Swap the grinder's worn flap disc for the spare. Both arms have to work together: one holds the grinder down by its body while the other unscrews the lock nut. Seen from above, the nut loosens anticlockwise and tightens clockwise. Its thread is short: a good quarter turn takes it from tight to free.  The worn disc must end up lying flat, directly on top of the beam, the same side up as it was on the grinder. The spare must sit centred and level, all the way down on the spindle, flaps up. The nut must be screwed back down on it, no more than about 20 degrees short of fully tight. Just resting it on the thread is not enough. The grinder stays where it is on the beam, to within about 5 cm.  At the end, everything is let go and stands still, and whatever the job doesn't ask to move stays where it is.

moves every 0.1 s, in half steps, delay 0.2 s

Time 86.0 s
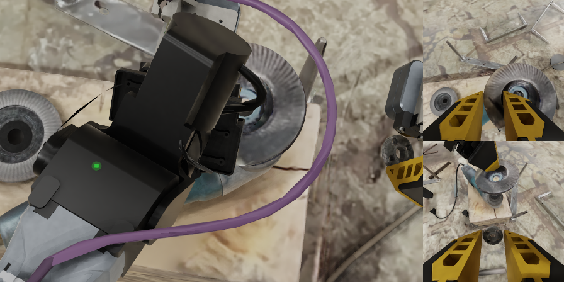C573 R535698309428568516523501597029 L493707324510580559597505477025

L509530494494504499490
L507530494494502499490
L507528496494502501490
L508520500
L506514501
L504506501
L504500501
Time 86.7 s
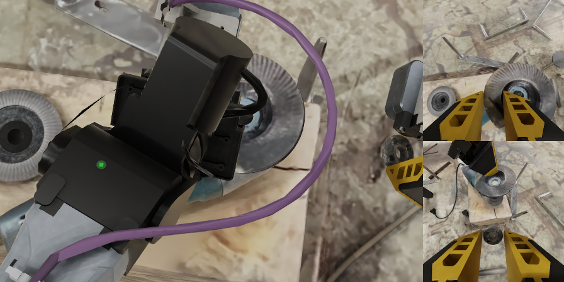C573 R535698309428568516523501597029 L493711323509582557597505477025

L503498504
L503498504
L501498504
L503496504
L501498504
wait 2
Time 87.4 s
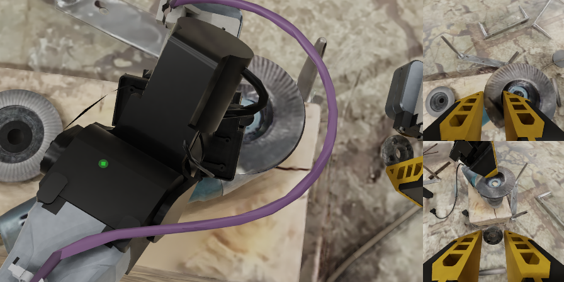C573 R535698309428568516523501597029 L494711323509582557597505476025

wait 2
L507506496498502500490
L514514491496504501490
L513512493
L511512494
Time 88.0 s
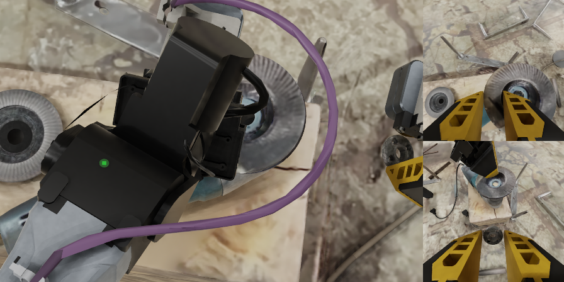C573 R535698309428568516523501597029 L494712323509582556597505476025

L511512494498502500490
L509510494
L507512492496502503490
L507512492
